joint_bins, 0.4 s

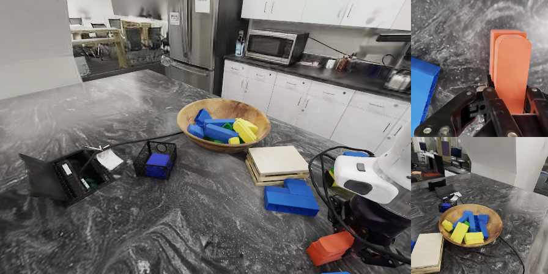R joints 24 -29 10 -168 8 140 -21, 269 176 28, 1 0 -100, -74 68 -1, 29. Camera 427 496 428, 43 -69 -58, -83 -56 4

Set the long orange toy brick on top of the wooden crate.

128 128 128 128 128 128 128 0
